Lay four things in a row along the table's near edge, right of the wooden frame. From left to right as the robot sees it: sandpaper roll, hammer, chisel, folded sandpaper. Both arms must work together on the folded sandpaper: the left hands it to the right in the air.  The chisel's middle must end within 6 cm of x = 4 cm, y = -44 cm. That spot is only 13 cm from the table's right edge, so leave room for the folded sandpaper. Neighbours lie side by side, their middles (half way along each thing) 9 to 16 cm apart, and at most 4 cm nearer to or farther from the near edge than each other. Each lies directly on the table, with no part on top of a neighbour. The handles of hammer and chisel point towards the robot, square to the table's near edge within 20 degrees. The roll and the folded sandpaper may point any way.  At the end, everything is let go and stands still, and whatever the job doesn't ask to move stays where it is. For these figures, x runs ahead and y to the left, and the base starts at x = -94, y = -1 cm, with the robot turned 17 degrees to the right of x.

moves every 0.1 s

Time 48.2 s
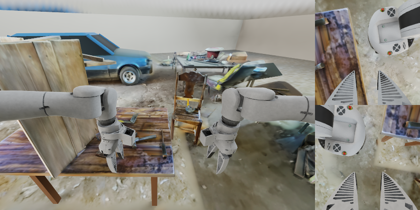C530 R567634342500600500483500598071e626545285 L457634343500600499482499402062e396523296 E500530

B520491499
B520491499
B520492499
B520492499
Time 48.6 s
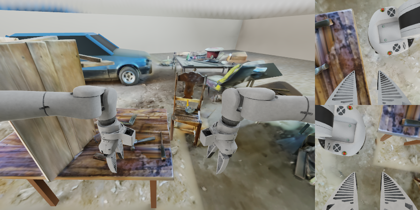C530 R567634344500600500482500598071e625545287 L457634344500600499483499402062e396523297 E500530

B520492498
B521492498
B521492499
B521491499
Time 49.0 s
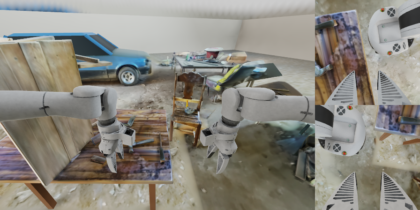C530 R564633343500600500482500598071e623544286 L454633343500600499483499402062e394521296 E500530

B521491499
B520491499
B520492499
B520492499
